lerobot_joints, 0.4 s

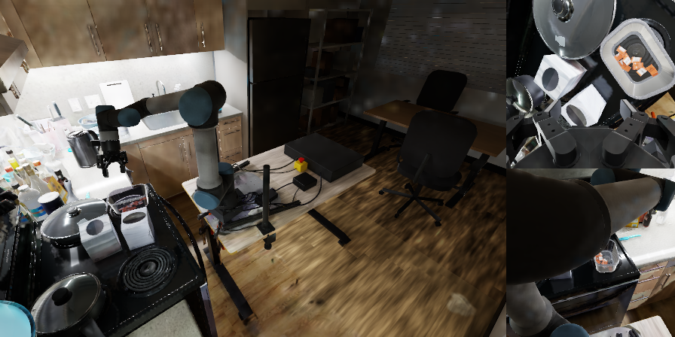R joints -242 -91 106 -96 -68 -4, 401 -275 262, 26 31 -92, -81 -44 -37, 85. Camera 568 789 885, -58 -58 -56, -71 71 0
{"j1.pos": -242.0, "j2.pos": -91.0, "j3.pos": 106.4, "j4.pos": -95.9, "j5.pos": -68.4, "j6.pos": -4.0, "grip.pos": 100}

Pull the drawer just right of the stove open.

{"j1.pos": -257.1, "j2.pos": -80.6, "j3.pos": 102.7, "j4.pos": -99.1, "j5.pos": -59.9, "j6.pos": -12.3, "grip.pos": 100}
